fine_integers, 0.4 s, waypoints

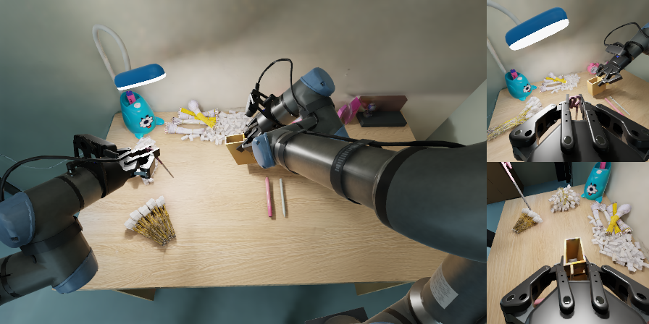R 578 -161 136, 14 58 -80, 94 -34 -8, 39. L 515 87 247, 68 -57 -46, -60 -79 11, 22. Camera 104 -62 775, 53 -12 -84, -20 -98 1
57767,-16065,13642,-21766,-14835,-6503,3909,51458,8706,24659,22779,-6798,13298,2176

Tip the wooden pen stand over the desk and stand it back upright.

43830,-27446,14339,-27019,-9345,-2438,0,51463,8743,24671,22859,-6717,13252,0
